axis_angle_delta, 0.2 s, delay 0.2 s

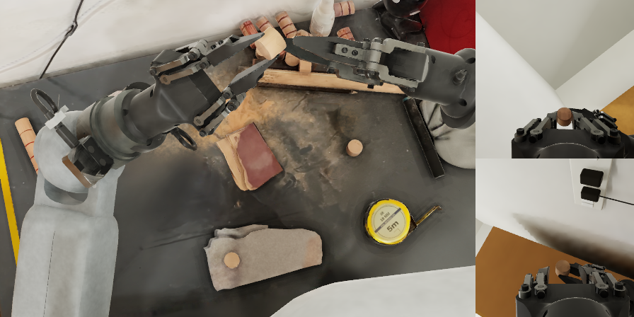R 346 -49 510, 20 92 33, 38 23 -89, 49. L 342 -18 515, 7 -71 70, -73 -51 -45, 24. Camera 111 31 1076, 23 -3 -97, -12 -99 0

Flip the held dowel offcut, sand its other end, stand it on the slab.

right position: 0.2 1.7 0.6; rotation: -0.12 -0.30 0.95 0.3; gripper: 1.0
left position: 0.0 0.0 0.0; gripper: 1.0
